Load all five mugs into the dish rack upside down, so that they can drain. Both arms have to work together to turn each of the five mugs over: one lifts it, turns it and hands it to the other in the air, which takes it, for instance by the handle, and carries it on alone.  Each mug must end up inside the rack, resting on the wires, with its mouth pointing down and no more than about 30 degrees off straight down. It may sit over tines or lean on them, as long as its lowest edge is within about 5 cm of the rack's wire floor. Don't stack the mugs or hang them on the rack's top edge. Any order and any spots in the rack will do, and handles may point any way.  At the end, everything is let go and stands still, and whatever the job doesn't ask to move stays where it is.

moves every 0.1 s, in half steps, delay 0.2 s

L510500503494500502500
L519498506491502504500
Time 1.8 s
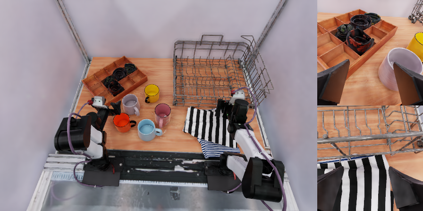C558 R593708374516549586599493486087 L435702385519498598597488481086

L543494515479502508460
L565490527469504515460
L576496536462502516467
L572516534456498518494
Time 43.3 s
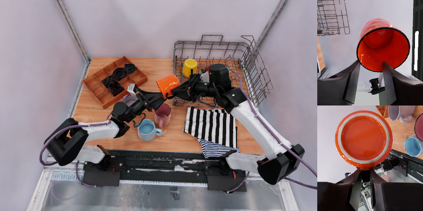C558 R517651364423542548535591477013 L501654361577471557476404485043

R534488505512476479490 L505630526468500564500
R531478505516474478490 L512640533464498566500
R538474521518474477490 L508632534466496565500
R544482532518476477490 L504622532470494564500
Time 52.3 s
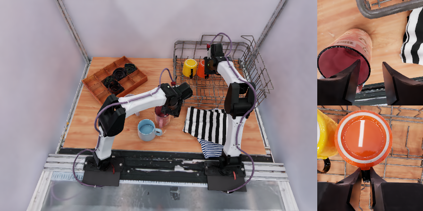C558 R574706438499576565600497504013 L515708364510593535595501470043

R503516490 L495516504501494504500
R502518486 L494518502499494506500
R501518482 L494516502499496506500
R502520479495498496490 L494514502499496506500
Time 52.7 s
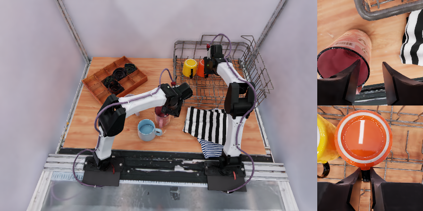C558 R574707440499573568600497504013 L516708364510593536595501470043

R502518476493498498490 L494510502
R502518476493500498490 L494504502
R504518475490500497527 L496500501501498502460
R503518473490500497527 L496500501501500502460
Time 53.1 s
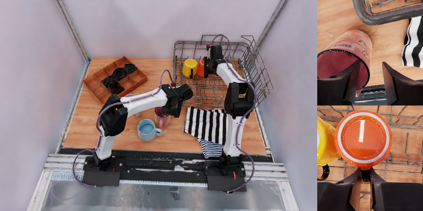C558 R574707441499572569600497504013 L515710364508593535596502472043

R504516472490500497524 L497500500500500500471
R503516473490498497500 L498500497498502501495
R502514476492498499500 L498500497498502501495
R501504482 L498500497498502501495
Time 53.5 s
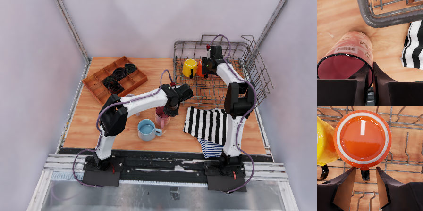C558 R574709440500573568600497504039 L515710365508593536596502473006

R500496487
R500492490
R501492494
R501500494
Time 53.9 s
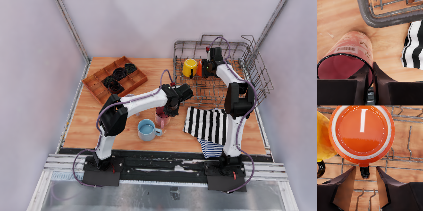C558 R574709438500574567600496504039 L515710365508593536596502473006

R499506496
R499508498
R497506500
R498504501
